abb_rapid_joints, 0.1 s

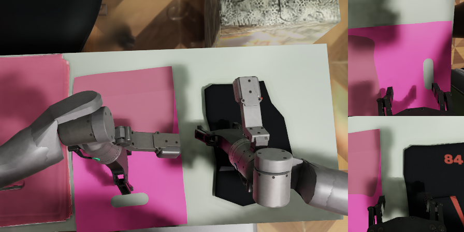R joints 40 44 -76 -127 112 13 -73, 335 -40 85, 46 24 -85, 13 -97 -20, 72. L joints -67 57 91 -120 -27 65 -53, 247 152 65, -19 -17 -97, -97 -10 20, 72. Camera 166 52 985, 21 0 -98, 1 -100 0
T_ROB_R: MoveAbsJ [40.1,43.8,-75.7,-126.9,111.5,12.9,-73.0], vmax, fine, tool0;
T_ROB_R: g_MoveTo 72.4;
T_ROB_L: MoveAbsJ [-67.1,56.6,91.0,-120.5,-27.4,64.8,-53.4], vmax, fine, tool0;
T_ROB_L: g_MoveTo 72.4;

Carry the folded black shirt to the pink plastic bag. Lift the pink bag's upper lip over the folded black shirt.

T_ROB_R: MoveAbsJ [38.7,44.9,-79.3,-128.2,106.2,8.0,-70.7], vmax, fine, tool0;
T_ROB_L: MoveAbsJ [-64.5,59.0,92.5,-126.0,-32.0,66.2,-44.8], vmax, fine, tool0;
